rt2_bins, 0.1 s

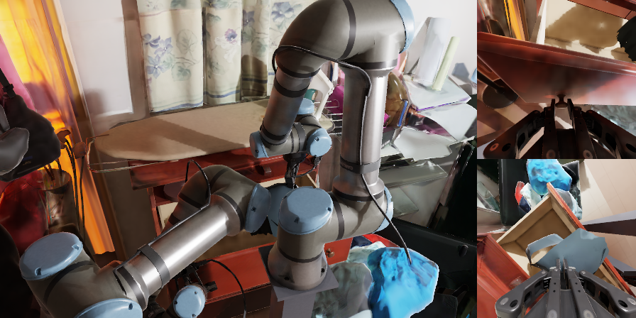R 361 -395 -49, -1 0 -100, -83 56 1, 9. L 181 -22 -283, 63 -13 -76, 7 -97 23, 29. Camera -558 28 817, 77 -20 -61, -25 -97 0

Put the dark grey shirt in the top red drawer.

0 131 128 119 128 128 128 255 128 128 128 128 128 128 255
